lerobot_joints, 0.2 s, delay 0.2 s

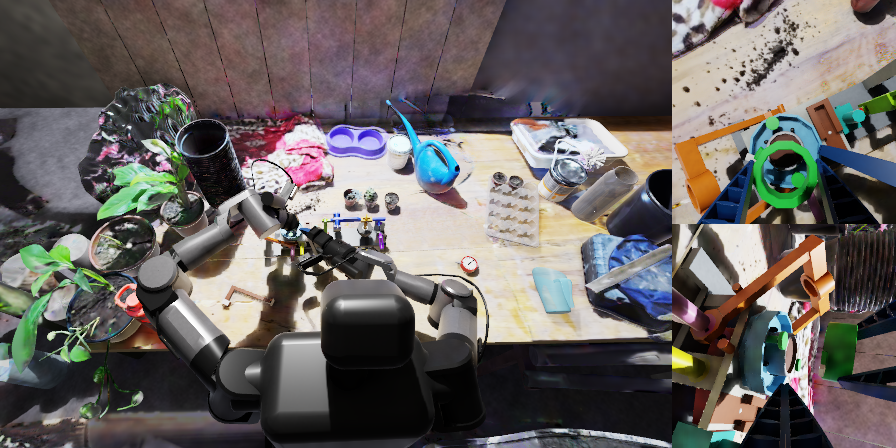R joints -52 -32 58 -97 -7 30 -132, 507 117 106, 66 67 -34, 24 25 94, 0. L joints -82 67 -64 -98 78 64 58, 514 163 153, 46 -18 -87, -39 -92 -2, 45. Camera -89 27 1154, 51 -2 -86, -3 -100 1
{"right_j1.pos": -51.6, "right_j2.pos": -32.2, "right_j3.pos": 58.0, "right_j4.pos": -96.8, "right_j5.pos": -7.1, "right_j6.pos": 30.4, "right_j7.pos": -132.2, "right_grip.pos": 0, "left_j1.pos": -82.1, "left_j2.pos": 66.5, "left_j3.pos": -64.5, "left_j4.pos": -98.3, "left_j5.pos": 78.3, "left_j6.pos": 64.2, "left_j7.pos": 58.4, "left_grip.pos": 45}

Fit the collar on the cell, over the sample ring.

{"right_j1.pos": -51.8, "right_j2.pos": -32.3, "right_j3.pos": 57.9, "right_j4.pos": -96.4, "right_j5.pos": -6.9, "right_j6.pos": 29.7, "right_j7.pos": -132.2, "right_grip.pos": 0, "left_j1.pos": -79.9, "left_j2.pos": 63.8, "left_j3.pos": -64.9, "left_j4.pos": -92.3, "left_j5.pos": 81.0, "left_j6.pos": 60.7, "left_j7.pos": 69.9, "left_grip.pos": 0}
